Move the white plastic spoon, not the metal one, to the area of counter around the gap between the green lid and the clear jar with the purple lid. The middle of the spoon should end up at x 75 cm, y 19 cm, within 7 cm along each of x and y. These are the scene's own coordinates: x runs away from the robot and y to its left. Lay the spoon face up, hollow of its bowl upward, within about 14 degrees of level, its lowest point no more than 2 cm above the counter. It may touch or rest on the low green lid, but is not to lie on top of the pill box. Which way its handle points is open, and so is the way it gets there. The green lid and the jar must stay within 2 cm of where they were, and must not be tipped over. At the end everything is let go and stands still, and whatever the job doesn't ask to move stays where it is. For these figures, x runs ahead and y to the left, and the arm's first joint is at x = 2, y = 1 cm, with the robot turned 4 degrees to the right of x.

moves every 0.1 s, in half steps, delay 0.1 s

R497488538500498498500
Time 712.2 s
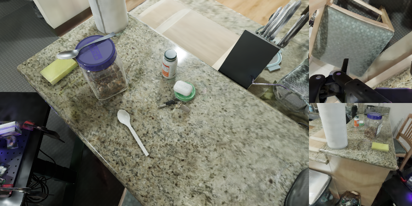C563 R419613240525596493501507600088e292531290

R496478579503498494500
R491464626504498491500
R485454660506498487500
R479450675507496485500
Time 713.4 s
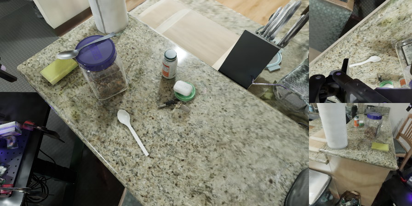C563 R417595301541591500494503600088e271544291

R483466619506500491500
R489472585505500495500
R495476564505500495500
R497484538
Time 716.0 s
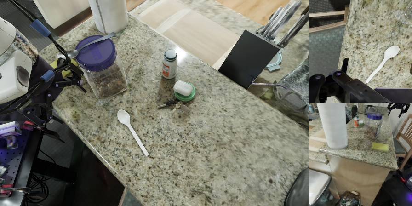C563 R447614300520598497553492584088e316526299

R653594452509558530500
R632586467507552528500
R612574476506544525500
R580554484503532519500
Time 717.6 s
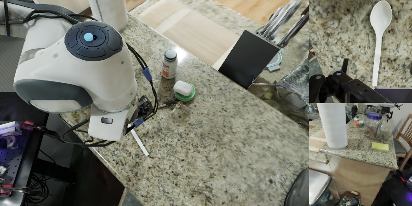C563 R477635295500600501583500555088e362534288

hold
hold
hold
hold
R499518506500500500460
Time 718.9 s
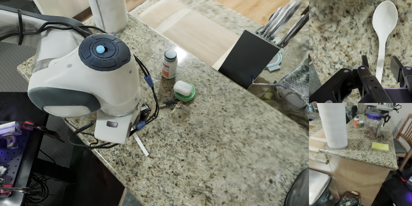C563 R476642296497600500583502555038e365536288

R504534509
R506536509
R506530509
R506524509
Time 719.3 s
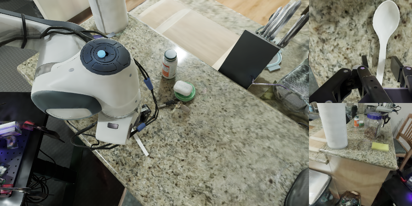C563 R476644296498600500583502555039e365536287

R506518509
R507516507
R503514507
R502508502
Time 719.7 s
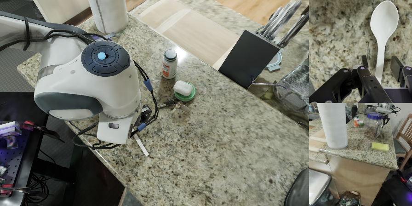C563 R477646297499600500583501555039e366536287

hold
hold
hold
hold
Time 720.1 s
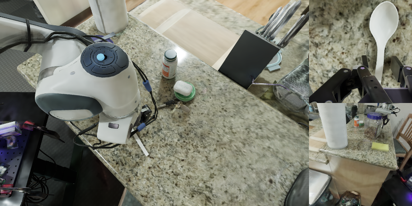C563 R477647297500600500583500555039e366536288

hold
hold
R500498502500500500462
R500498502500500500462
R500498500500500500464
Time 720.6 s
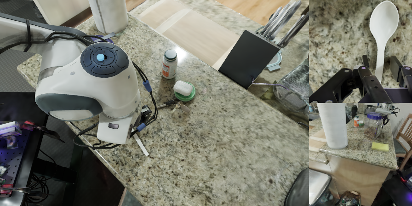C563 R477647297500600500583500555032e366536288

R500498500500500500473
R498498500500500500483
R500498500500500500491
R498498500500500500491
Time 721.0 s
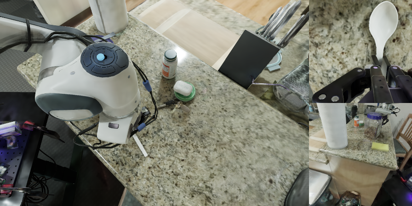C563 R477647297500600500583500555010e366536288

R498498500500500500491
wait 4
R500478502500496502491
R502456502500490502491
R510426512502470502491
R516404521501450504491
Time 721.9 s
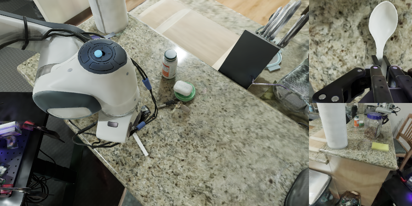C563 R478644297501600499582499557009e365536288

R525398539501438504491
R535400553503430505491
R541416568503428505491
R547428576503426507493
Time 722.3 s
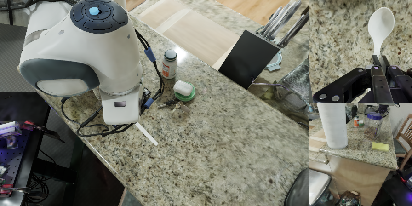C563 R481629302502600499564500577004e363535290

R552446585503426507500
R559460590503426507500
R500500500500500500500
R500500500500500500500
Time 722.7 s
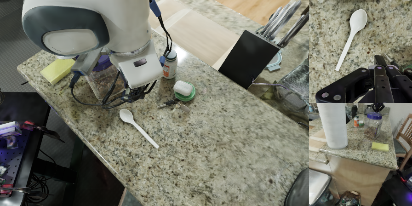C563 R486619314503600499536500593000e366536291

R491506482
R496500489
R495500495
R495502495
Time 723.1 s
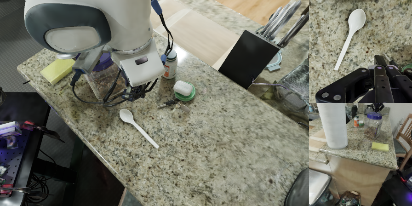C563 R486619314503600499537500593000e367537292

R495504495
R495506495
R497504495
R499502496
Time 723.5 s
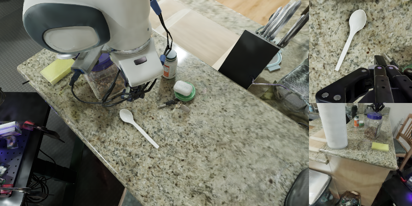C563 R485619313503600498537501593000e366536292

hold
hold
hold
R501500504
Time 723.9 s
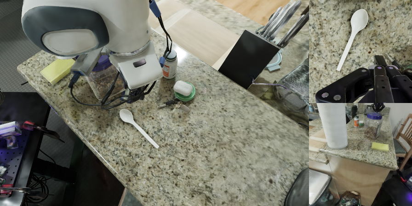C563 R485619313503600498538501593000e366536291

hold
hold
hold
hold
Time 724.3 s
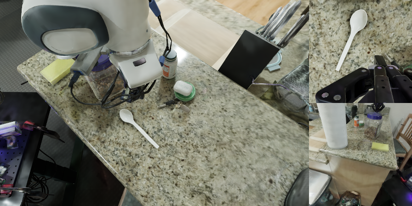C563 R485619313503600498537500593000e366536291

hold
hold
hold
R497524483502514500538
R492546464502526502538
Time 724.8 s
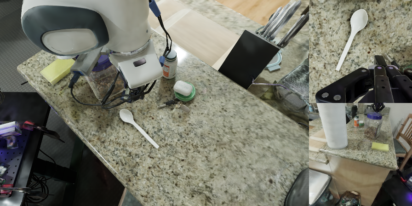C563 R485619313503600498537500593001e366536291

R489556457504532503536
R486568453504538503527
R485574457504544503518
R488568465504542503510
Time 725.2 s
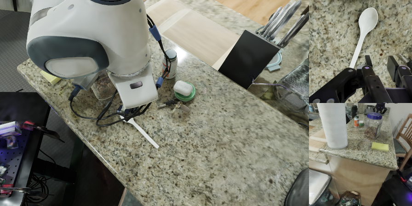C563 R484627306502600499548500588033e366536290

R490568476504538503500
R495562485504534503500
R497554491502530502500
R501546496502526502500
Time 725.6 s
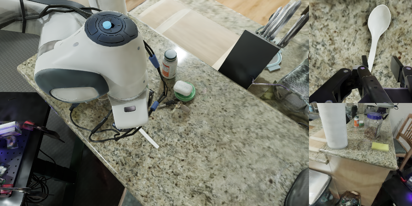C563 R482637301501600500562500579039e367537288

R502538498502522502500
R504532501502516500500
R504528503502512500500
R503526505502510500500
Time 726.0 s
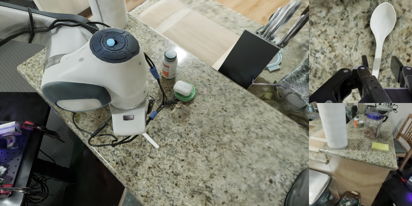C563 R482643300500600500567500574039e368538288

R503524505500510500500
R505524505500508500500
R505522505500508502500
R505516505500508502500
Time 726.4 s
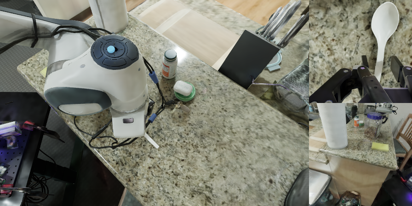C563 R481645300500600500568500574039e369538288

R506512503500508500500
R508508503500508500500
R505506505500506500500
R505504505500506500500
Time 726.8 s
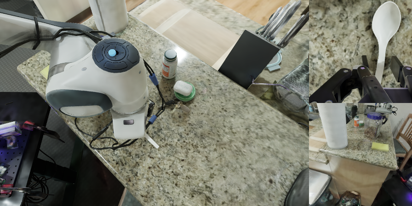C563 R481647299500600501568500573039e369538288

R505504505500506500500
R505504505500506502500
R503504507
R505502505
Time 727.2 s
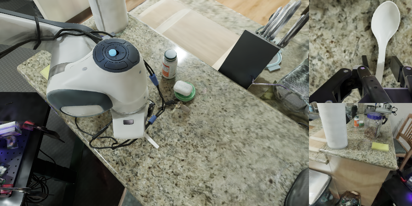C563 R482647299500600500569500572039e369538288

R506500503
R506498499
R506496499
R504498499
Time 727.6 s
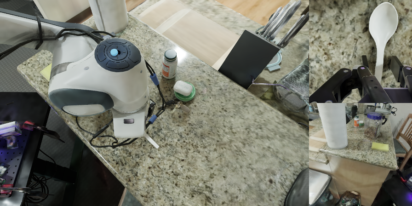C563 R482647300500600500570500571039e370539288

R500498500
hold
R496500501
R494498501
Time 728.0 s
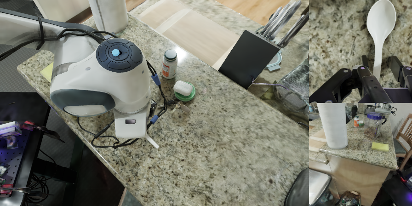C563 R483647300500600500570500571039e370539288

R496498501
R496498499
hold
hold
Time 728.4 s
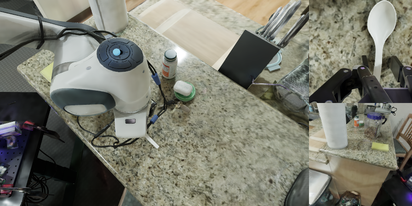C563 R482647300499600500570500571039e370539288

hold
R498500500500500500462
R500500500500500498462
R500500500500500498464
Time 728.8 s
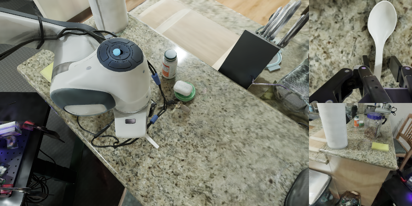C563 R482647300499600500570500571036e370539288

R500500500500500498474
R500500500500500498483
R500500500500500498491
R500500500500500498491
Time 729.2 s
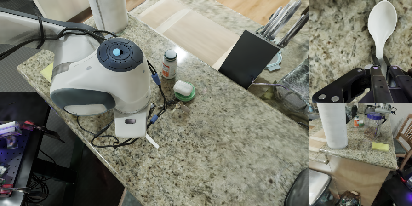C563 R482647300499600500570500571010e370539288

R498500500500500498491
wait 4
R498478500500496500491
R500456502500492500491
R506420511500472500491
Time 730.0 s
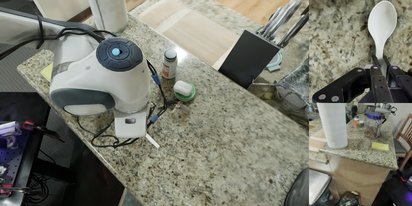C563 R483646300500600501570499571010e370539288

R511394520500452502491
R521382542499440504491
R530382556499434504491
R539400576499432506491
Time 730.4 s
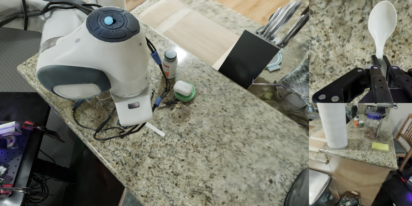C563 R485633304502600500553499585010e367537290

R545418587499430506491
R549444600499428506491
R554462605497428506491
R550482594495436505491
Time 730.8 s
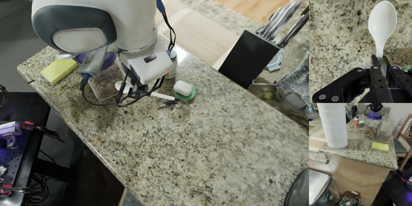C563 R488618319502600502520497598010e369539292

R548494586495442505491
R540502560495454505491
R533504541495464505491
R528504515495478503491
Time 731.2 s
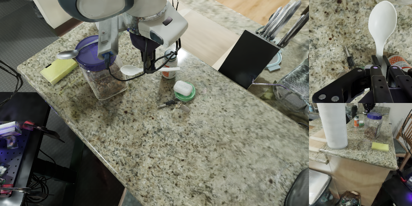C563 R492616334501600503493497600010e376544296

R521502498495488503491
R517500487493494503491
R513500484493496503491
R511500486493496503491
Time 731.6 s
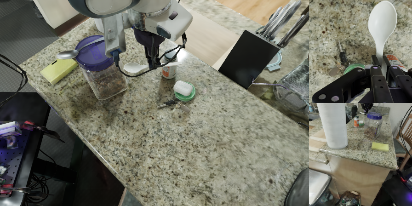C563 R494617337501600503487497599009e379546297

R511502486493496505491
R512502490495498503491
R513500496
R508498499
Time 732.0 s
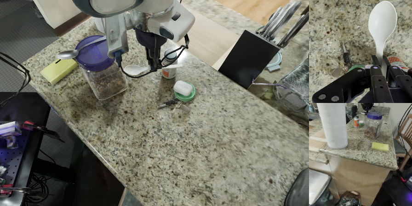C563 R494617335499600501485499599009e380547297

R504496501
R500494500
R498494500
R496498499
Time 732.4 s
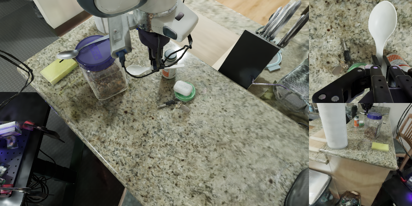C563 R496617335499600501485499599009e382549297

hold
R496500499
R496500497
R496500497
R496500497
R496502497
R477498484500484500491
R457494468500466500491
R457494468500428500491
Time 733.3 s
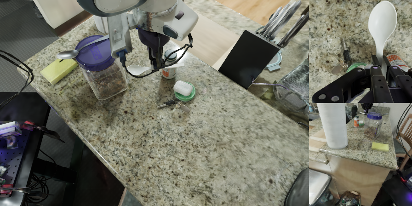C563 R495617335499600500481500598010e381548297

R468492476500396498491
R480494488503374496491
R489500496503364496491
R494504499503362496491
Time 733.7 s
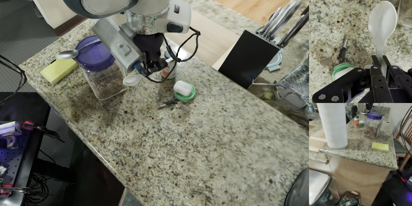C563 R491615332498600500434499575010e378545295

R496504497503364496491
R500516498503406496491
R502530498503446496491
R506558503503476496491
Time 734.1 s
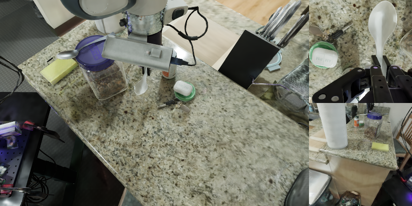C563 R490616331498600500403498524010e377545293

R512580510503490494491
R514574511503496494491
R516582515503498494491
R519580518503500494491
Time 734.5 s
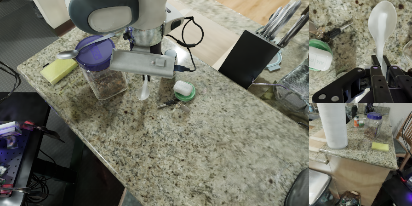C563 R489626332497600499401497517010e379546293

R519576520503500494491
R517556517503502494491
R518548515501504494491
R518542511501504494491
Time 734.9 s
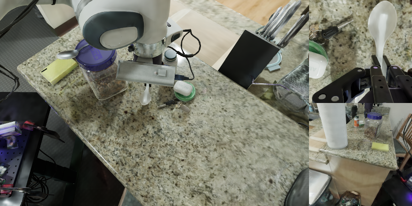C563 R490636334496600500401497515010e381548292

R517540509501506492491
R517538509501506492491
R515534507501506492491
R515522507501506494491
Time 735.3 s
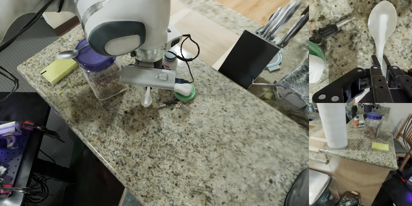C563 R490642335497600500401497514010e383550292

R513520504501508494491
R515520505499508494491
R515522505499508492491
R515524505501508492491
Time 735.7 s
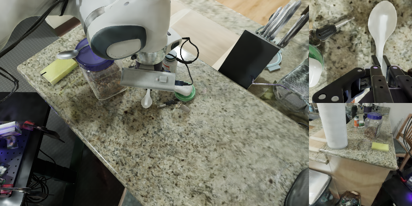C563 R490644335497600500401497514010e383550293

R513522504501508494491
R514516502501508494491
R514512502501506494491
R513508504501506494491
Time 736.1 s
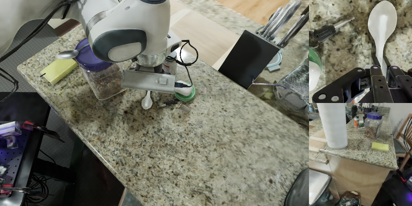C563 R490646335497600500401497514010e384551293

R513506504501506492491
R513506504501506492491
R513506504501506494491
R510504502499506496491
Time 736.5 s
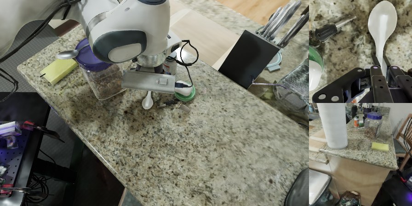C563 R491647336498600501401498514010e384551293

R506502501
R504502501
hold
hold
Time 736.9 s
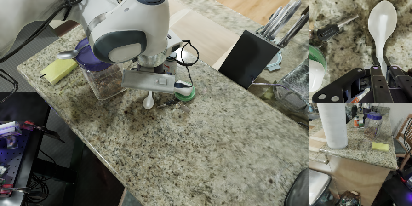C563 R492647336499600500401499516010e384551293

hold
R500500500500500500523
R500500500500500500523
R500500500500500500523
